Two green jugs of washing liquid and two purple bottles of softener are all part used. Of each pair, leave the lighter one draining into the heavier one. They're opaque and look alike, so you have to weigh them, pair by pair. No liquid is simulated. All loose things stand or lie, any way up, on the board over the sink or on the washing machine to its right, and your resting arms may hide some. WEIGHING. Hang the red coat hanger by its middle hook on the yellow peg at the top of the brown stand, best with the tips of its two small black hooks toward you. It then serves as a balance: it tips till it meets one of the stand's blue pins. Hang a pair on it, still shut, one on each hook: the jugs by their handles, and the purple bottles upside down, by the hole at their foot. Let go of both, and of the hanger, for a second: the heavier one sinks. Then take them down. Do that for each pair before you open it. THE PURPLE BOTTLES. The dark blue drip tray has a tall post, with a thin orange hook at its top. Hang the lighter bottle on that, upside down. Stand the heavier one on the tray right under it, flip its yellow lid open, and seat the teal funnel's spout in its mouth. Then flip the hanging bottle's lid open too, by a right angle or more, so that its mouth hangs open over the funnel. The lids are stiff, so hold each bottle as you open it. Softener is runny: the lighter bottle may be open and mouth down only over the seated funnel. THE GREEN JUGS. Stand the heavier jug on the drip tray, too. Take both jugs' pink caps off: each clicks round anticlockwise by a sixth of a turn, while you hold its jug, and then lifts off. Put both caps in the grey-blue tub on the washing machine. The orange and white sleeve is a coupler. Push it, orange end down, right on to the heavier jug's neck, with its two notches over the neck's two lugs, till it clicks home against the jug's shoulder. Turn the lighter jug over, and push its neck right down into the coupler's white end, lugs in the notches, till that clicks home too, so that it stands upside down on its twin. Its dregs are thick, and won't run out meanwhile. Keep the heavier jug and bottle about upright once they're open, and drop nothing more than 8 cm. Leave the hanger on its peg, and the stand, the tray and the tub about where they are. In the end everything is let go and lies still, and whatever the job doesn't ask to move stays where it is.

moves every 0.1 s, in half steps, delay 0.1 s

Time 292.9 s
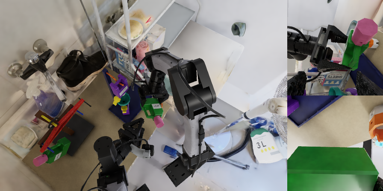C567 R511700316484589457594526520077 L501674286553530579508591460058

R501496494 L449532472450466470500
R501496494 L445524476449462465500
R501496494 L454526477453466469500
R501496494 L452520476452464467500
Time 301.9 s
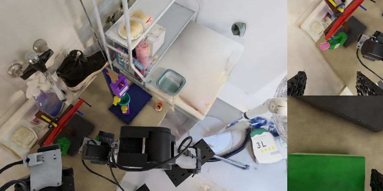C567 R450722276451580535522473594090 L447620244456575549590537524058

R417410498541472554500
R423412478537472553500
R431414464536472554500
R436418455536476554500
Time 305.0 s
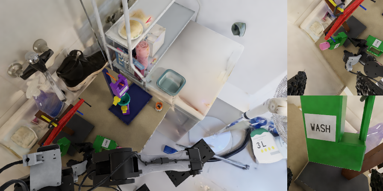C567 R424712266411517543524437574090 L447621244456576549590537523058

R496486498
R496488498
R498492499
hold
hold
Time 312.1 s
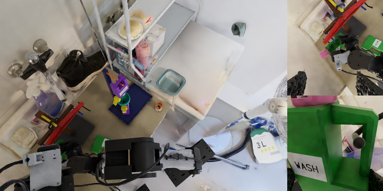C567 R417702264413539529492430571082 L447621244456576549590537523058

hold
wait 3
R504496497
R506490494
R510486490
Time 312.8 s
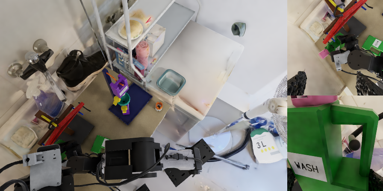C567 R417701264412539529492430571082 L447621244456576549590537523058

R513484489
R516498491
R518514492501502494490
R519526495500504491490
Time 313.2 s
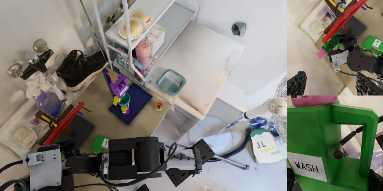C567 R416695263411535528495430571082 L447621244456576549590537523058

R519528499500504491490
R518526501500504491490
R518526501500504491490
R515524502500504491490
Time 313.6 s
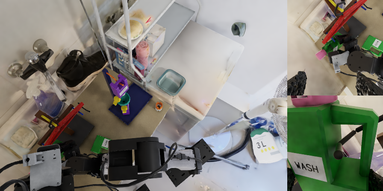C567 R417696262411536528494430571082 L447621244456576549590537523058

R511518501501504494490
R508514502500502496490
R505512503
R504512502
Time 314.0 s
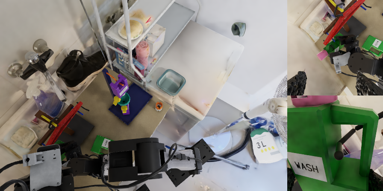C567 R418697262412537529494430571082 L447621244456576549590537523058

R502508501
R502506501
R501506503
R501506503
R502506501
R502506501
R502504501
R500504500
R500504500
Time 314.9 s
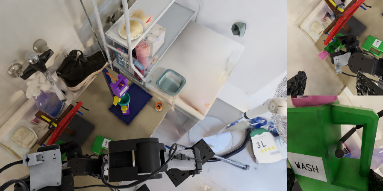C567 R418698262412538529494430571082 L447621244456576549590537523058

R500504500
hold
hold
hold
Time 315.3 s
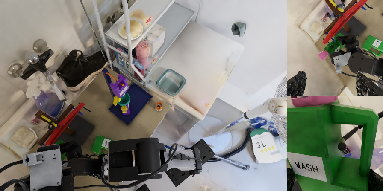C567 R418698262412538529494430571082 L447621244456576549590537523058

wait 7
R506504494
R510504490500502500490
R519500486
R522494480
R522488480
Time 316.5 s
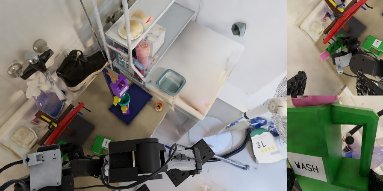C567 R421700261413539530492430571082 L447621244456576549590537523058

R516478484499502506490
R513474480499498506490
R512470475499496506490
R511468472499494506490
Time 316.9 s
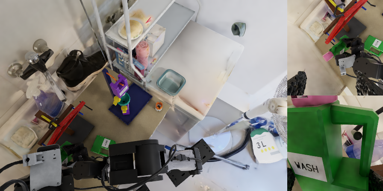C567 R424701262414540533494430571082 L447621244456576549590537523058

R512468470499492506490
R508470473499492506490
R504472477500494504490
R499472477499494506490
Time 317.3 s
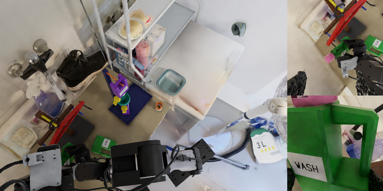C567 R426701261414540532494430571082 L447621244456576549590537523058

R498472478500494504490
R498472478500494504490
R498474478500494504490
R498476483500494504490
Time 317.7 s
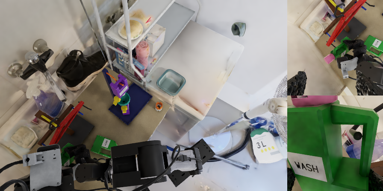C567 R426699259413539531494430571082 L447621244456576549590537523058

R498484492
R499494502
R498496504
R498496504
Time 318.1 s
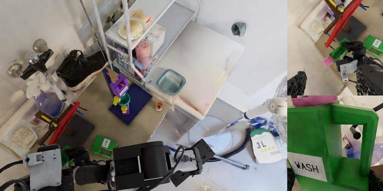C567 R426698257413539530493430571082 L447621244456576549590537523058

R497494505
R497494505
R498496504
hold
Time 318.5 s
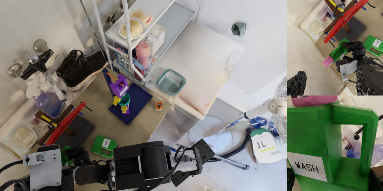C567 R426698257412538529493430571082 L447621244456576549590537523058

hold
hold
hold
hold
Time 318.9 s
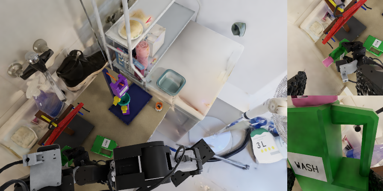C567 R426698257412538529493430571082 L447621244456576549590537523058

hold
hold
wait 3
R517504489499500497490 L502508505502490488500
R536506476 L502516508505480475500
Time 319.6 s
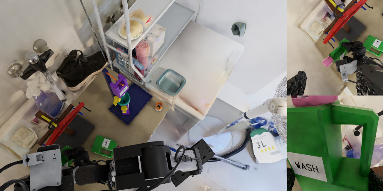C567 R426698257412538529493430571082 L447621244456576549590537524058

R557510500500504491490 L503520511506472469500
R566510525501508489490 L502522508502468467500
R569506554501514489490 L503520504501468469500
R547504547501512494490 L502514496500472479500
